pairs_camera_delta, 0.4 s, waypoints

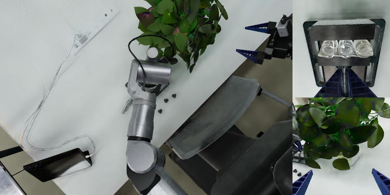R 354 -213 805, -86 -30 42, 44 -85 30, 103. L 3 -58 959, 1 5 100, 70 72 -4, 13. Camera 1002, 0 -5 -100

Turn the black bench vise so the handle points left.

R: position x=+0 y=+0 z=+0 | L: position x=-2 y=+6 z=+10 rotation rx=-0.6 ry=-0.4 rz=+0.1 grip=-13
